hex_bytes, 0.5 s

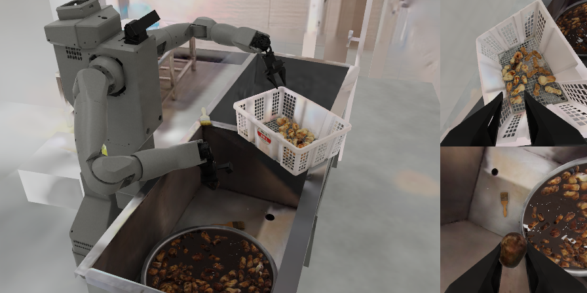R -31 1183 1434, 21 96 16, 5 15 -99, 32. L 281 897 1817, 40 78 -48, -91 28 -31, 39. Camera 1149, 0 56 83, 100 0 0

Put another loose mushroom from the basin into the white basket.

9B464B67E8608E577FADA73D82060180B8F16708DF
